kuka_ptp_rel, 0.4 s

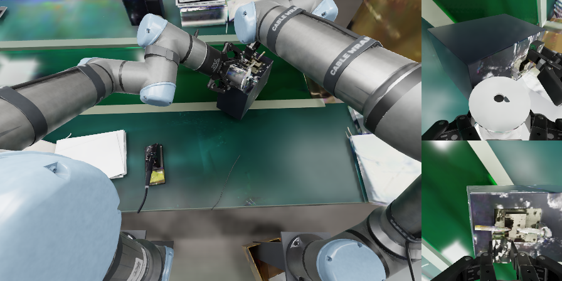R joints -67 -110 -85 -63 97 146, 660 -131 221, 13 19 -97, -84 54 0, 27. L joints -96 -100 -112 -36 44 -61, 530 -83 246, 18 -74 -64, 64 -41 65, 69. Camera 56 -1 747, 44 2 -90, 1 -100 -1

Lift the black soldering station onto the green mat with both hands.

R: PTP_REL {A1 0.92, A2 3.64, A3 -4.77, A4 1.75, A5 -2.19, A6 9.32}
R: GRIP(0.4)
L: PTP_REL {A1 1.11, A2 -0.21, A3 4.01, A4 -15.41, A5 -0.95, A6 14.20}
L: GRIP(28.7)
